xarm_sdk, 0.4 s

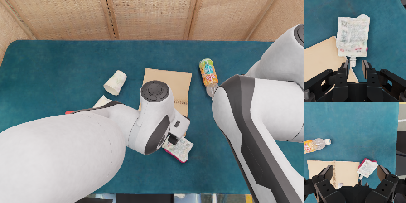R 380 -235 294, 0 0 -100, -100 0 0, 85. L 339 -48 87, -11 -14 -98, -87 48 3, 27. Camera 169 -10 868, 36 2 -93, 8 -100 1
right.set_servo_cartesian([380.1, -235.2, 293.6, 179.9, 0.0, -90.3])
right.set_gripper_position(850)
left.set_servo_cartesian([338.7, -47.9, 86.9, 178.4, -9.8, -118.7])
left.set_gripper_position(269)

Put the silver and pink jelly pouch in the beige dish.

right.set_servo_cartesian([380.3, -235.2, 293.5, 179.9, -0.1, -90.3])
left.set_servo_cartesian([350.6, -43.0, 73.7, 179.7, -10.2, -119.8])
